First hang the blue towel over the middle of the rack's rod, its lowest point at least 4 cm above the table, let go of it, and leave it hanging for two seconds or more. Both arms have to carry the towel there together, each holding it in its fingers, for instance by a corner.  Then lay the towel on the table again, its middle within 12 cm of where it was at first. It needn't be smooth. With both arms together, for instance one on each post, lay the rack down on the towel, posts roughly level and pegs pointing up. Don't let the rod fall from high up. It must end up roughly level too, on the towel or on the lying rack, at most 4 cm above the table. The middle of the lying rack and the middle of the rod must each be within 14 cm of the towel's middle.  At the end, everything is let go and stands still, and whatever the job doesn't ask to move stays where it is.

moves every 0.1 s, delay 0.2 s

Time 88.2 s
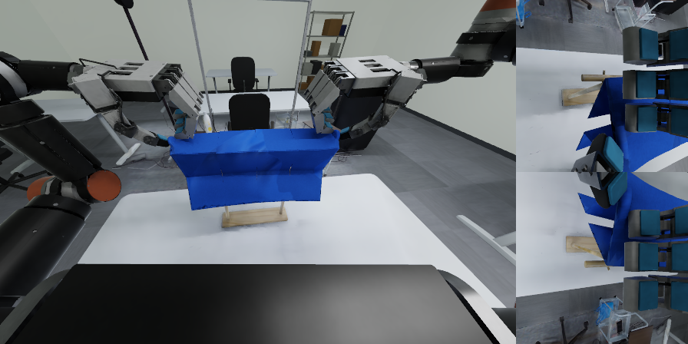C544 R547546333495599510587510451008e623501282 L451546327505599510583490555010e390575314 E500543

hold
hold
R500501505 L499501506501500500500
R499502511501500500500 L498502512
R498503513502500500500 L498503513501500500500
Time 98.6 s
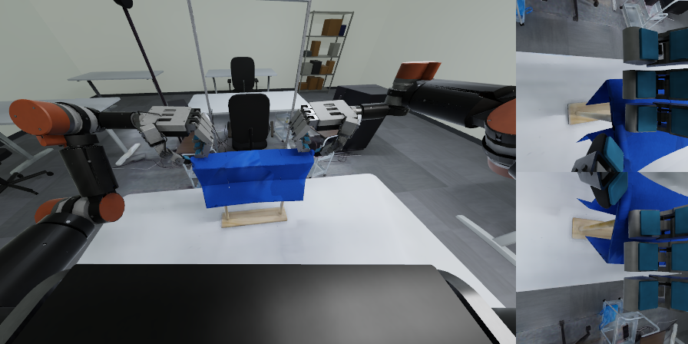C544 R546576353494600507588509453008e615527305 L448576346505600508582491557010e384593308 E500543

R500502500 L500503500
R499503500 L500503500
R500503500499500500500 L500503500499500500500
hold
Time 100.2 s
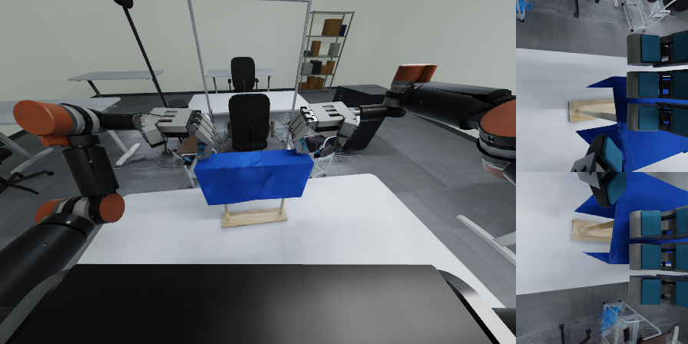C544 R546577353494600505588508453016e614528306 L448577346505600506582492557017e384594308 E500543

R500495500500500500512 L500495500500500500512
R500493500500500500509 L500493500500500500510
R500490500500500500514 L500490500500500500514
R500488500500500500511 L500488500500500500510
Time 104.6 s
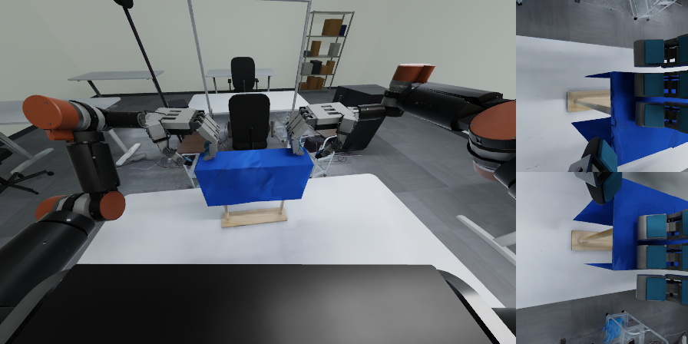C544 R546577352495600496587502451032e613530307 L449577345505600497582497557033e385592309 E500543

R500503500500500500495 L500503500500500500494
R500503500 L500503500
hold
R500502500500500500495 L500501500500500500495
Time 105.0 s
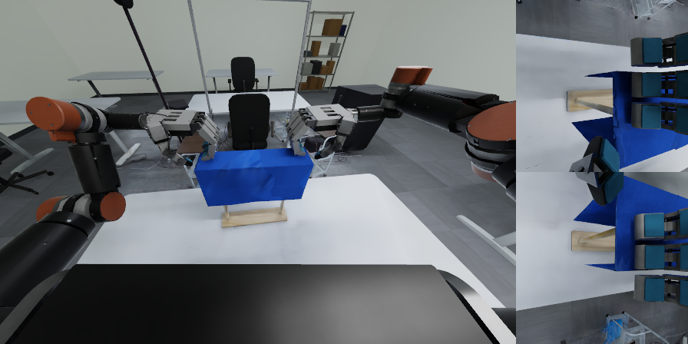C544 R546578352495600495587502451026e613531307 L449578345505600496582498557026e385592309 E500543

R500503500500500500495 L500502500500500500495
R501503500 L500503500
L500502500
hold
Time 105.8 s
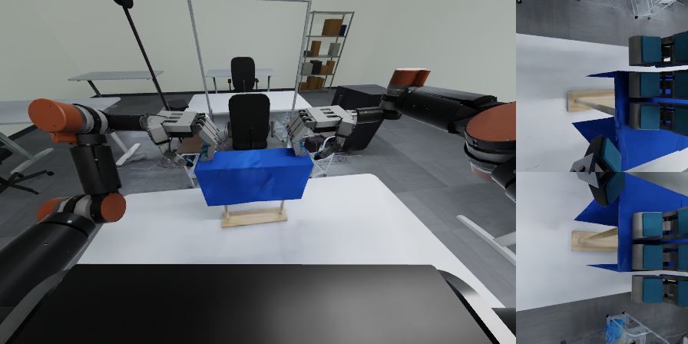C544 R546579352495600495587502451020e613532307 L449579345505600496582498557020e385593309 E500543

R499501500 L501501500
R499501500 L502501500
R499501500500500500493 L501501500500500500493
R499501500500500500493 L500501500500500500493
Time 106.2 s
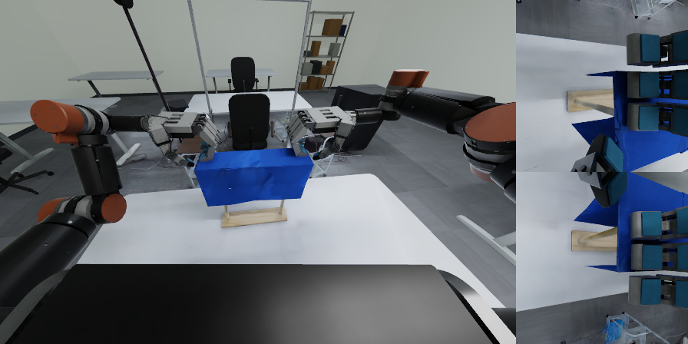C544 R545579352495600495587502451016e613532307 L450579345505600496582498557016e386594308 E500543

hold
hold
hold
hold
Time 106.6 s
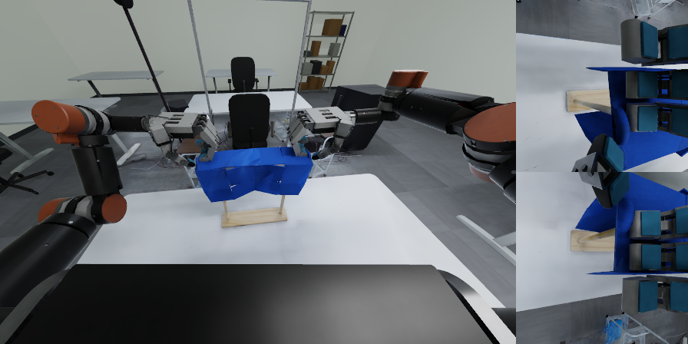C544 R545579352495600495587502452010e612532307 L450580345505600496582498557009e386594308 E500543

hold
hold
hold
R500501500
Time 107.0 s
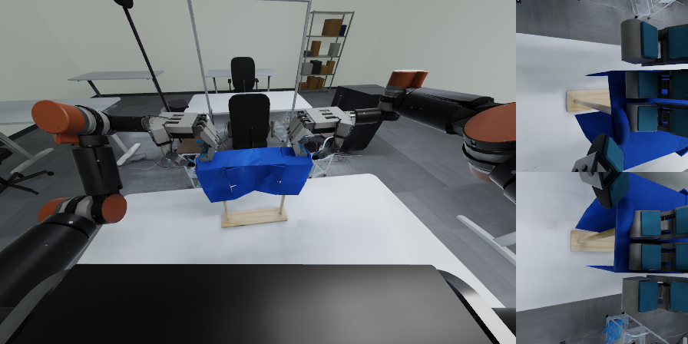C544 R545580352495600495587502452010e612532307 L450580345505600496582498557009e386594308 E500543

R499501500
R499499500 L500499500
R500497500 L500498500
R501496500 L499496501
R501496500 L499495501
R502492501502500500500 L498492501501500500500
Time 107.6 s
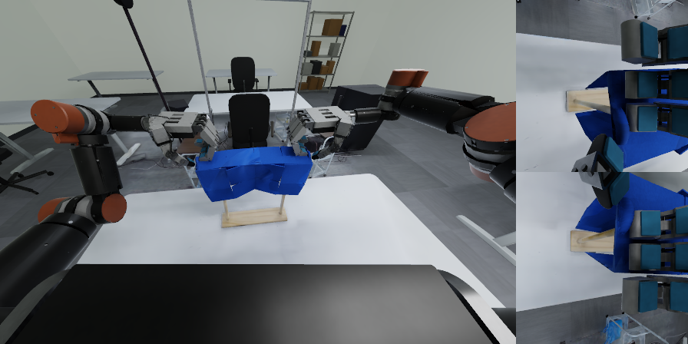C544 R544579352495600495587502452009e612531307 L450579345505600496582498557009e386593309 E500543

R503488502504500500500 L496488501503500500500
R503489502503500500500 L497489502504500500500
R502489502503500500500 L497489503504500500500
R502487502505501501500 L497487503505500501500
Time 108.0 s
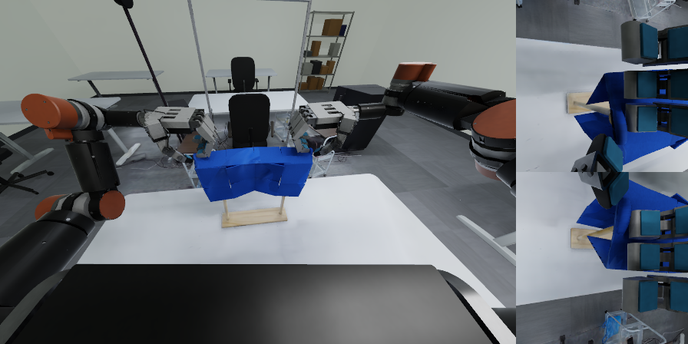C544 R545575352495600498587504452009e613529306 L449575346505600499582496557009e385591310 E500543

R502490501504501501500 L498489502504500501500
R502495500 L499495501
R500499501
hold
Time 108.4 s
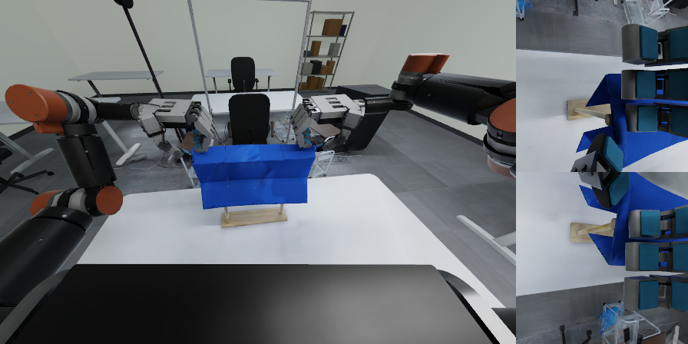C544 R546571353494600503587507451009e614526304 L448571347505600504582494556008e385587311 E500543

hold
hold
hold
hold
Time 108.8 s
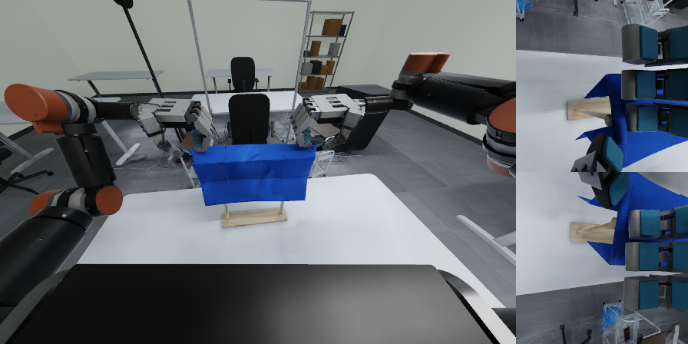C544 R546571353494600503587507451009e614526304 L448571347505600504582494556008e385587311 E500543

hold
hold
hold
R500494500501500500500 L500494501501501500500
R500489501502500500500 L500488502502501500500
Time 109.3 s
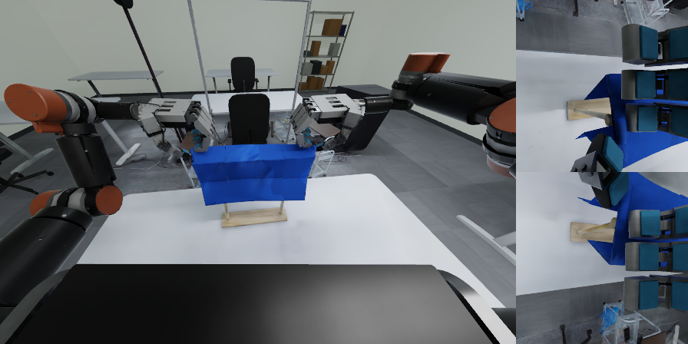C544 R546571353494600503587507451009e614526304 L448571347505600504582494556008e385587311 E500543

R500486502503500500500 L500486503503500500500
R500486502503500500500 L500487503
R500487502503500500500 L500487503502500500500
R500487502 L500486502
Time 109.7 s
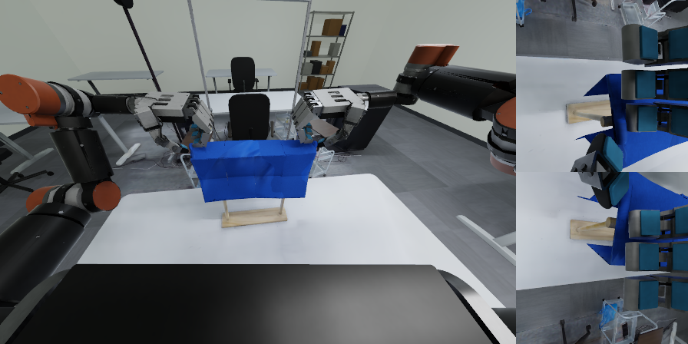C544 R546566354494600506587508451009e614524303 L448566348505600507583492556008e385583312 E500543

R500486501 L500486500502500500500
R500486500502501500500 L500486500
R500486500 L500486501502500500500
R500486500501500500500 L500486501
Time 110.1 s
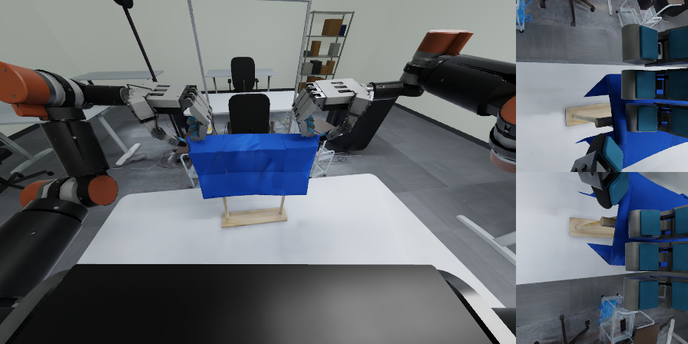C544 R546560354494599509587509451009e612522302 L448560348505599510583491555008e385578313 E500543

R499486501502500500500 L500486500
R500491500 L500491500501501500500
R500491499 L500491499
R500488498 L500488498
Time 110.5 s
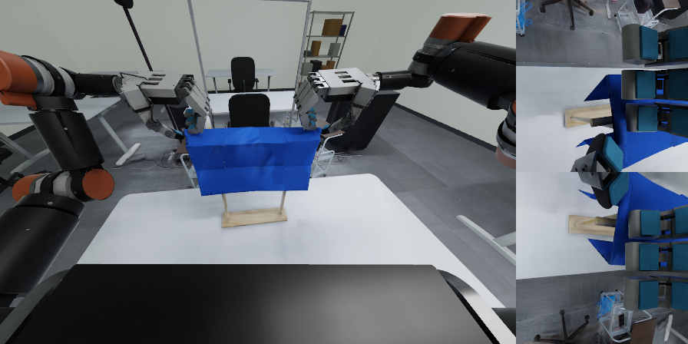C544 R546555354494599511587510451009e612520301 L448555349505599511583490555008e385574314 E500543

R500487498502500500500 L501486498501500500500
R500486498 L501486498
R500486498 L500486498502500500500
R500486498501500501500 L500486498
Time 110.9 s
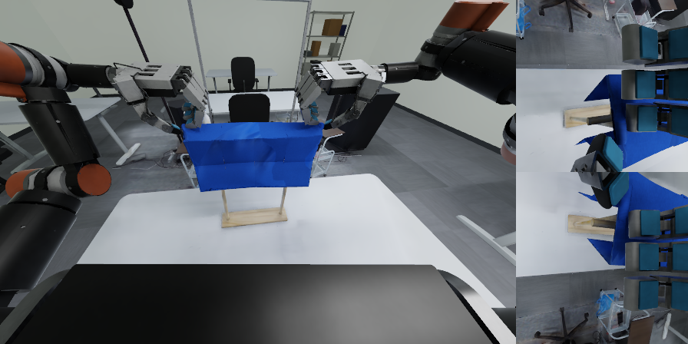C544 R546550353494599512587511451009e611518300 L448550348505599513583489554008e385569315 E500543

R500491499 L500491498
R501497494 L501497494e495500500
R501499488 L502500489e495505500
R502499485 L501501487
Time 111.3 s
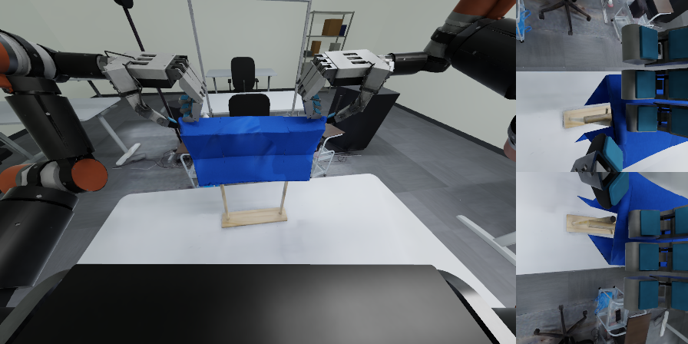C544 R546545352493599513587512451009e612516298 L448545347505599514583488554008e385566315 E500543

R502499486 L501500487499500500500
R502499487499500499500 L501500488
R502499488 L501500488
R502499489 L501500489
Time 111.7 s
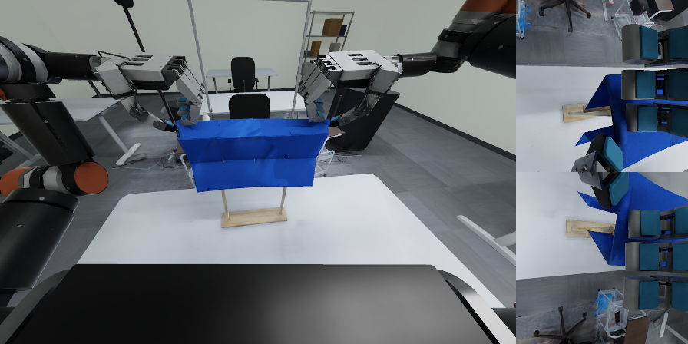C544 R546545346494599513587512451009e617510293 L449545341505599513583489554008e384569315 E500543

R501500489 L501500491
R501500492499501500500 L501500493
R501499493 L501501493499501500500
R501500493 L501501493
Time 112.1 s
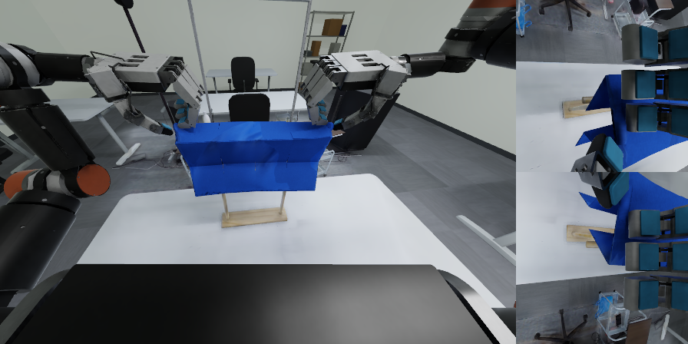C544 R547545342494599513587511451009e620507289 L449545337505599513583489555008e385570315 E500543

R501500493 L501500494
R501500494 L501500494
R501500495 L501500494
R501500495 L501500495
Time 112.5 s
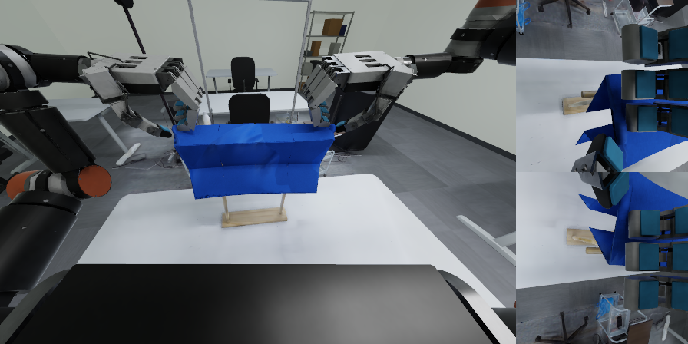C544 R547545339494599512586511451009e622504286 L449545334505599512584489554008e385571314 E500543

R500500496 L500500496
R500500496 L500501496
R501500496 L500501496
R501500497 L501500497
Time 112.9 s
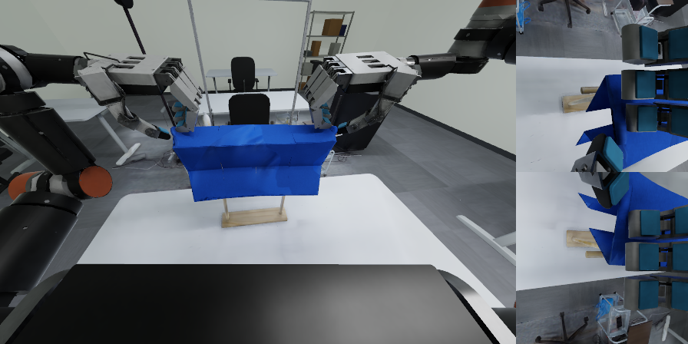C544 R547545337494599512586511451009e623503285 L449545332505599512584489554008e385572314 E500543

R500500497 L501500497
R500500497 L500500497
R501500498 L500500498
R501500498 L500500498
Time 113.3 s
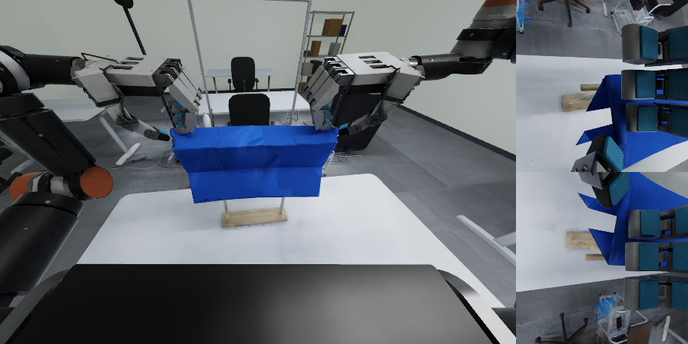C544 R547545335494599512586511451009e624502284 L450545331505599512584489554008e385572314 E500543

R500500498499500500500 L500501498
R500500498 L501501498499500500500
R500500498 L501500497
R500500498 L500500497
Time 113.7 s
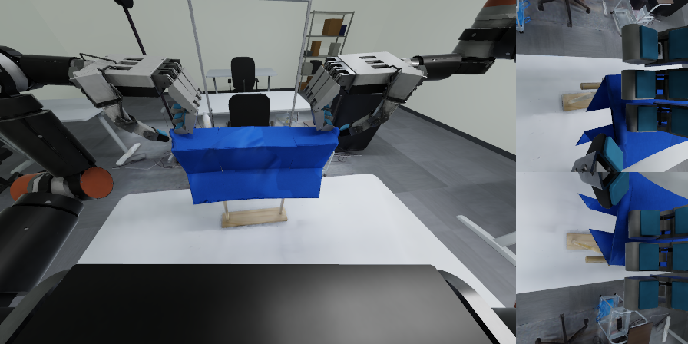C544 R547545334494599511586510451009e624502283 L450545330505599512584489554008e385573314 E500543

R500500498
R501500498 L500500498
R501500498 L500500497
R500500498 L500500498
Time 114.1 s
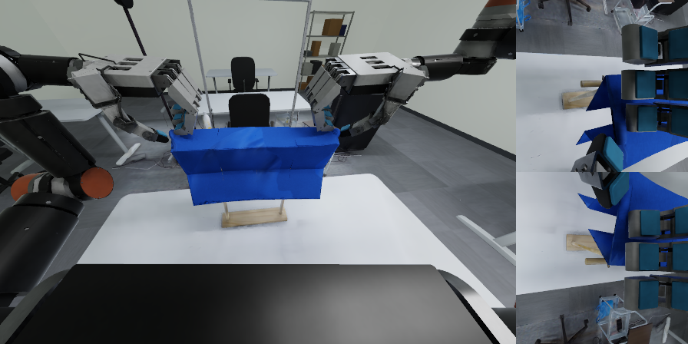C544 R547545333494599511586510451009e625501282 L450545329505599512584490554008e385573314 E500543

hold
hold
hold
hold
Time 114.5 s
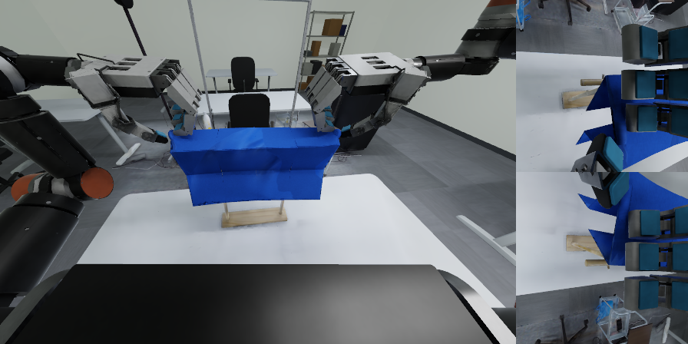C544 R547545332494599511586510451009e625501281 L450545328505599512584490554008e385573314 E500543

B495500500
B490500500
B485501500
B481502500
B479502499
B479502499
B479502500
B479502500
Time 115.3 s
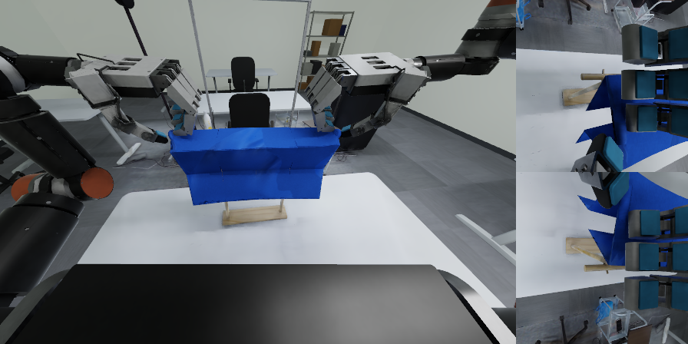C544 R547546334494599511587510451009e625502284 L449546328505599512583490555008e385574314 E500543

B478502499
B478503499
B478503500
B478503500
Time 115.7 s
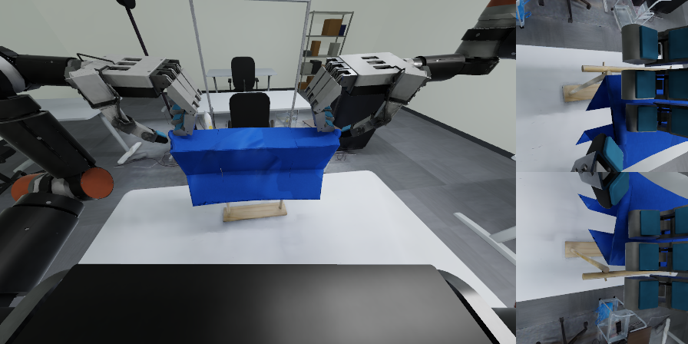C544 R548542331494599511587510451009e626498281 L451541326505599512583490555008e386570312 E500543

B478502500
B478502499
B478502499
B478502500
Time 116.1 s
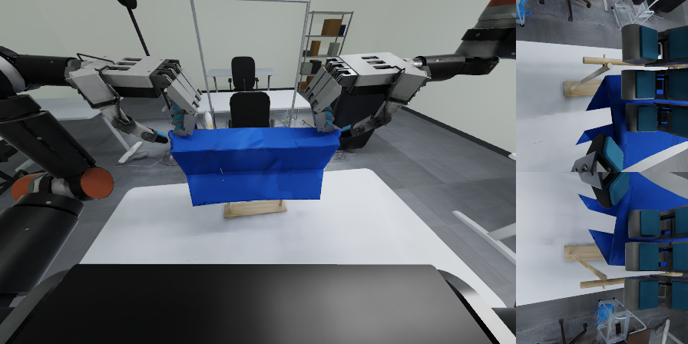C544 R547542331494599511587510452009e626499281 L450542325505599512583490555008e385571310 E500543

B478503500
B478503500
B479503499
B479502499
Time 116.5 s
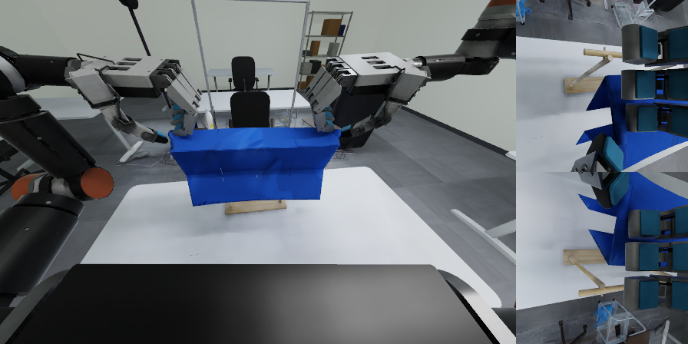C544 R547545333494599511587510451009e625501282 L450545327505599512583490555008e385573313 E500543

B479502499
B478502500
B478502500
B478502500
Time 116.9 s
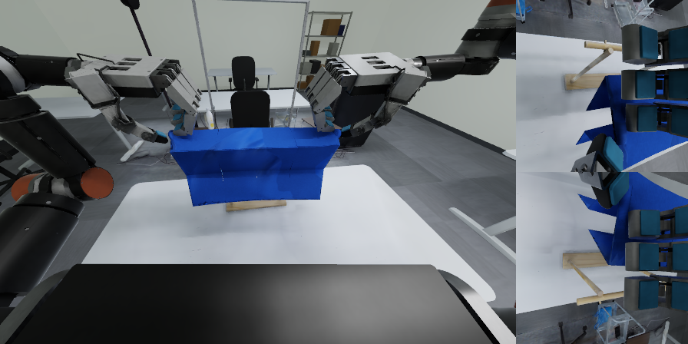C545 R547547333494599511587510452009e625503283 L449547327505599512583490555008e385575312 E500543

B478502500
B478503499
B478503499
B478503499
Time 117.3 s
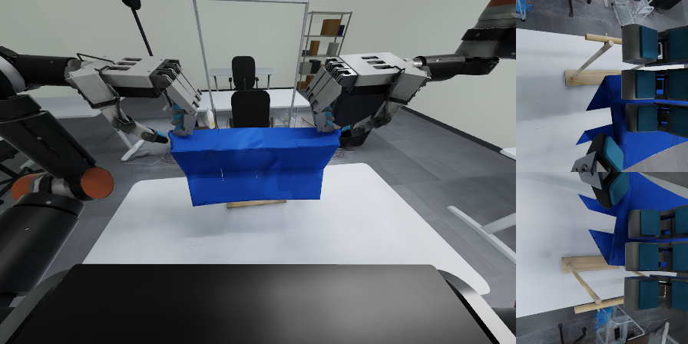C545 R546546330494599511587510451009e625502280 L449546325505599512583490555008e384574310 E500543

B478503500
B478502500
B478502500
B479502500
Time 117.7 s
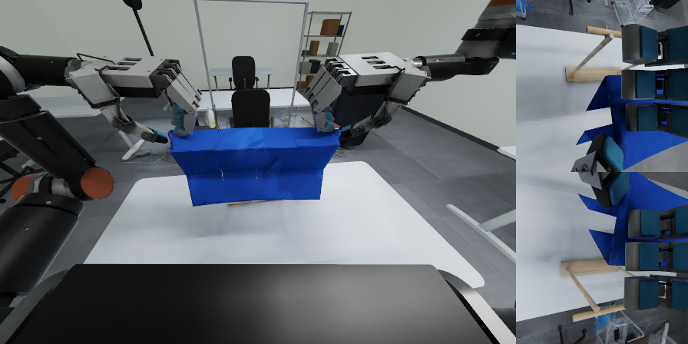C544 R549547334494599511587510452009e628504285 L452547328505599512582490556008e387575313 E500543

B479502499
B479502499
B478502499
B478503500
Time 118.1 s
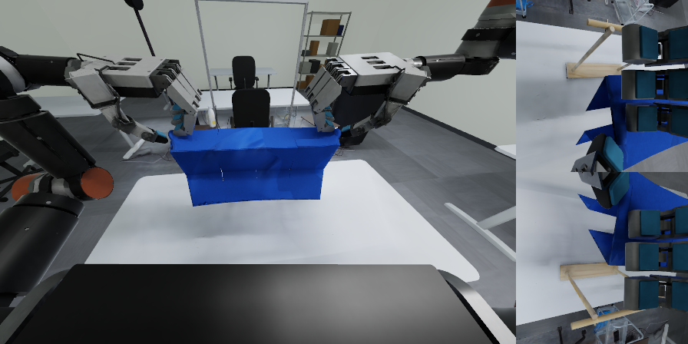C545 R549546333494599511587510452009e628502283 L452546327505599512583490555008e387574312 E500543

B478503500
B478503500
B478502500
B478502500
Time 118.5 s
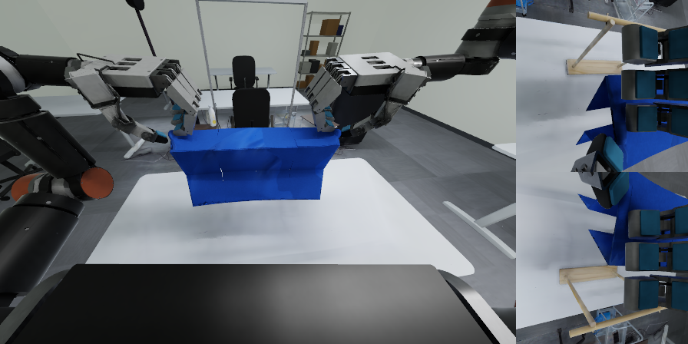C544 R549541332494599511587510451009e628497282 L452541327505599512583490554008e387569313 E500543

B478502499
B478502499
B478503500
B479503500
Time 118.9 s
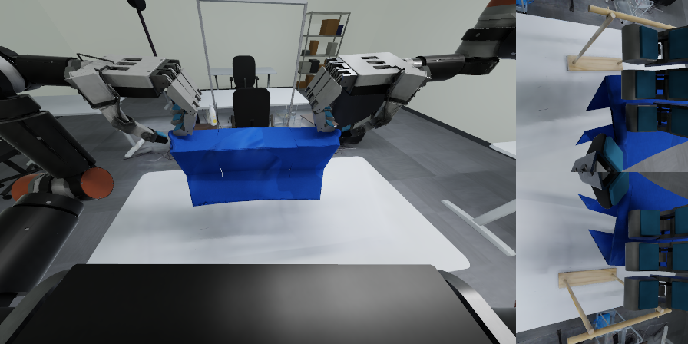C543 R547543334494599511587510452009e626500284 L450543328505599512583490555008e385572314 E500543

B479503500
B484502499
B488501500
B493500500
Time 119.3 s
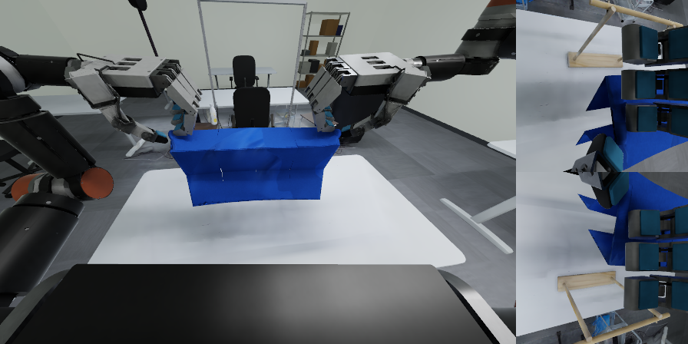C544 R548546333494599511587510451009e627502283 L451546328505599512583490555008e386574313 E500543

hold
hold
hold
hold
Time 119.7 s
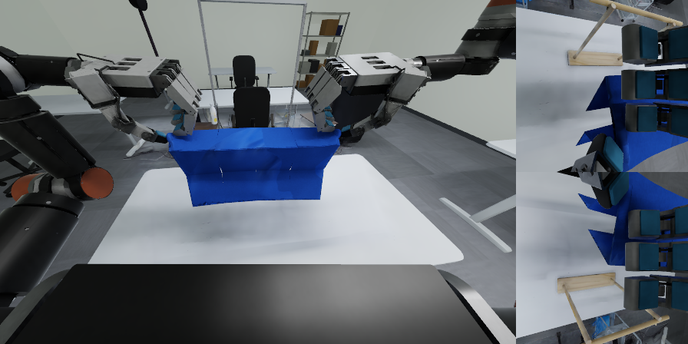C545 R548545332494599511587510451009e626502282 L450545326505599512583490555008e386574312 E500543

R502506498 L502506498
R503511496499500500500 L503511496499500500500
R503512495 L503513496
R503513495498501500500 L503513496498500500500
R503513495 L503513496
R503509496 L502510497
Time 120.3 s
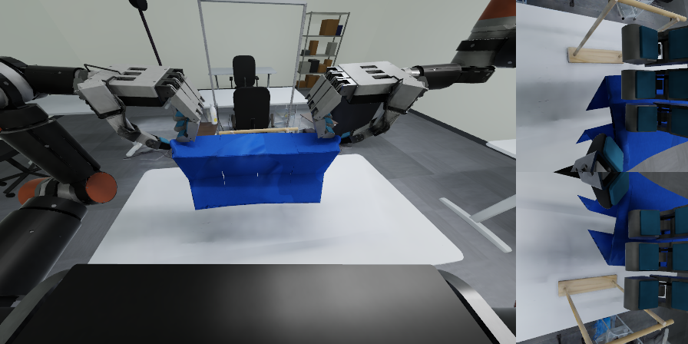C545 R549550330494599510587510451009e628502281 L452550325505599510583491555008e386578311 E500543

R503509496 L502510497499501500500
R503511495499500500500 L503512496
R503512495 L504513495
R503513495498500500500 L503513496498500500500
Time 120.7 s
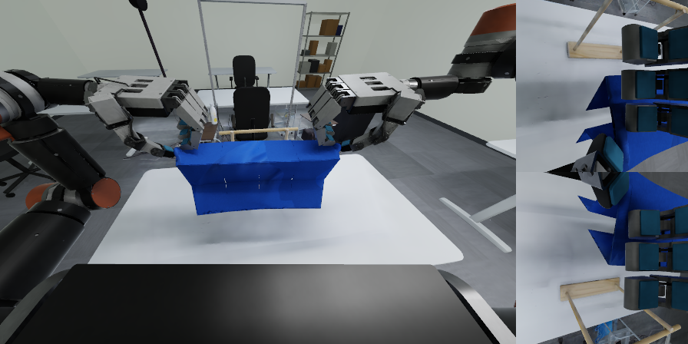C545 R550554328494599508586509450009e630502281 L453554323505600509583491554008e387583310 E500543

R503513495 L503513496
R503513495498500500500 L503513496
R502509496 L502509497
R502509496 L502509497499500500500
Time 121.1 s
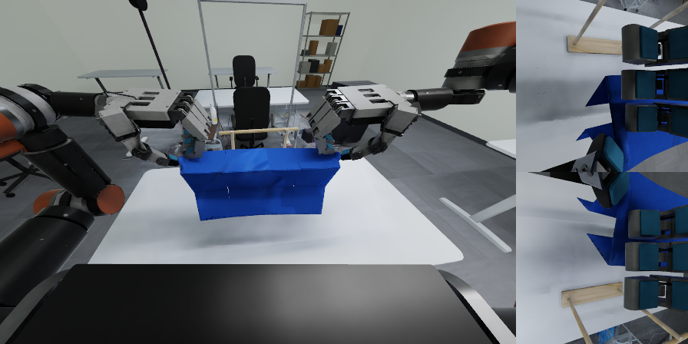C545 R551560326494600506586508450009e632503281 L454560321505600507584492554008e388588308 E500543

R503511495 L503512496
R503513495498501500500 L503513496498500500500e495512495
R503513495 L503513496e495512495
R503513495 L503513496
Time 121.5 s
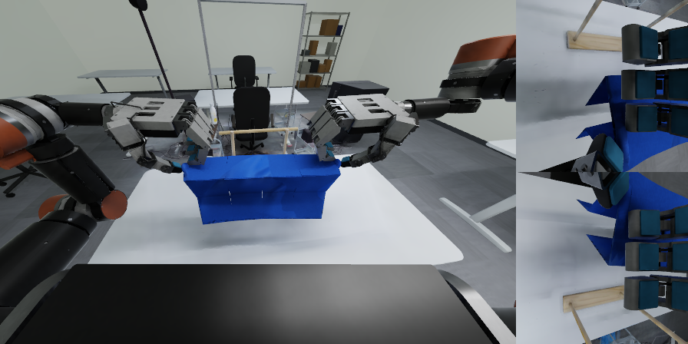C545 R552564324494600505586507450009e634504282 L455564320505600506584493554008e388592307 E500543

R503512495499500500500 L503513495499501500500
R503508496 L502510497
R503509496499500500500 L502509497498500500500
R503512495498500500500 L503511496
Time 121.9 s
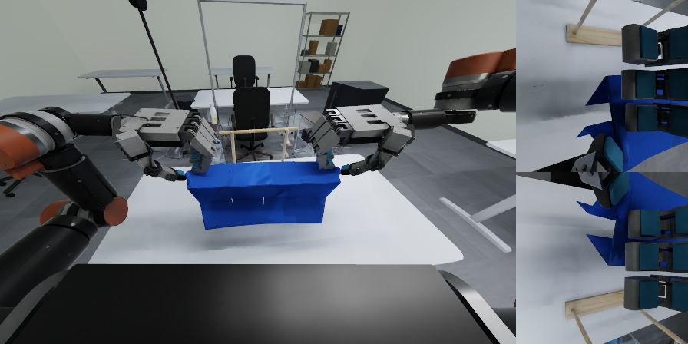C545 R554569322494600503586507449009e635506283 L456569318505600504584494554008e387597305 E500543

R503513495 L504513496
R503513495 L503513496499500500500
R503513495498501500500 L503513495
R503513495 L503513495498500500500
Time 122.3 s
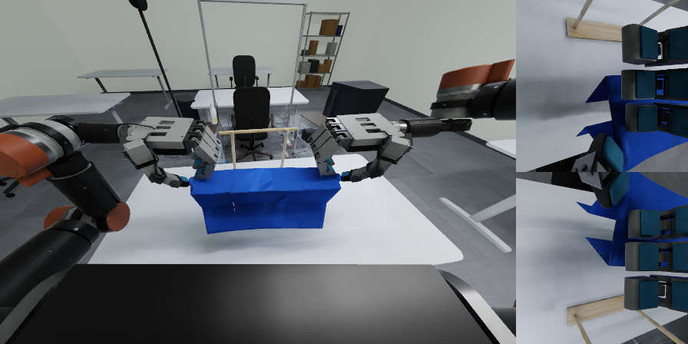C545 R555573320494600502586506449009e637507283 L457573317505600503584494554008e387601303 E500543

R502509496 L502510497
R502508496 L502509497
R503511496499500500500 L503511496
R503513495 L504513496499501500500
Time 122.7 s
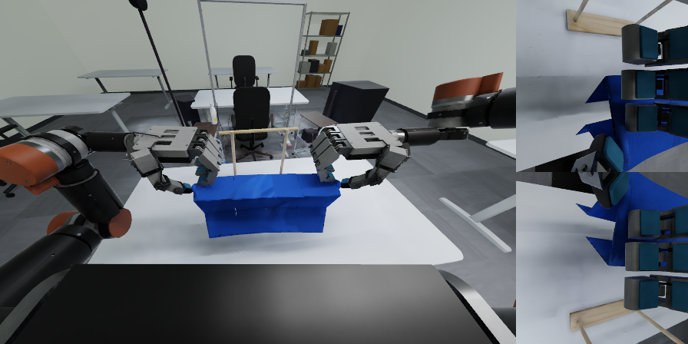C545 R556579318494600500586505449009e638509284 L459579315505600500584496554008e388606300 E500543

R503513494498500500500 L503513496
R503513494 L503513495498500500500
R503513495498500500500 L503513495
R503509497 L502510497
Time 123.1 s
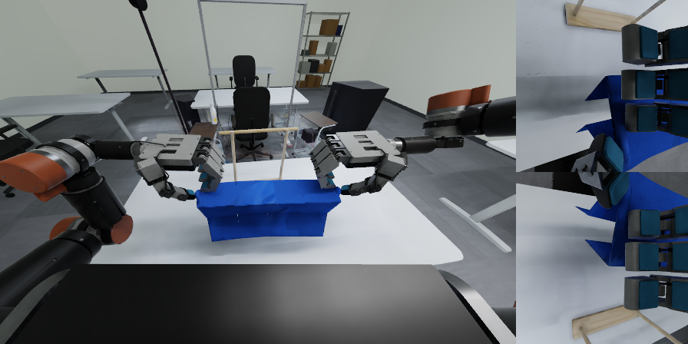C545 R557584316494600499586504449009e639511286 L460584313505600499584496554008e388610297 E500543

R503509497 L502509497499500500500
R503511495499501500500 L503511496
R503513494 L503513495498501500500
R503513495 L503513495
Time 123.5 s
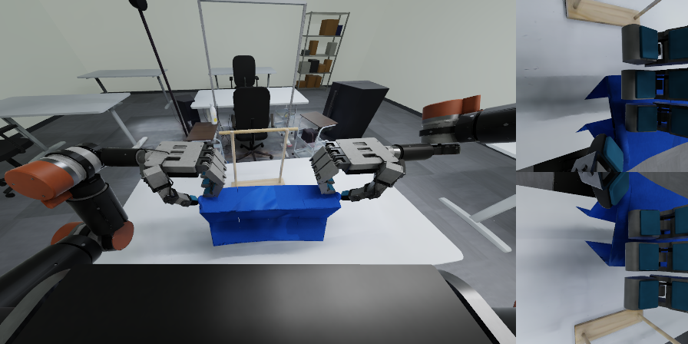C545 R558588314494600497585503448009e640513287 L461588311505600498584497554008e389614294 E500543

R503513495498500500500 L504513496
R503513494 L504513496499500500500
R502509496 L502509496
R502508496499500499500 L502509496499500500500
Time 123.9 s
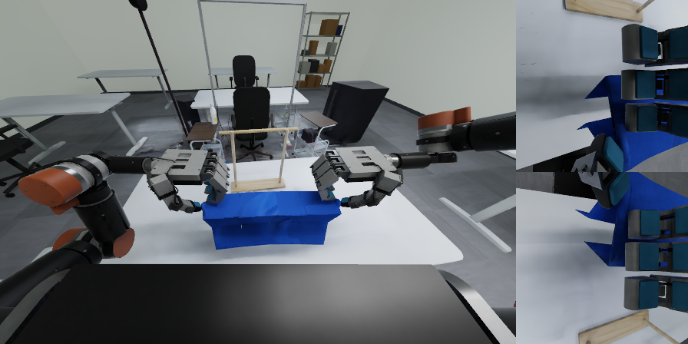C545 R560594312494600495585503448009e642515289 L462594309505600496585498553008e389618290 E500543

R503511495 L503512496
R503513495498500500500 L503513496498500500500
R503513495 L503513496
R503513495 L503513495
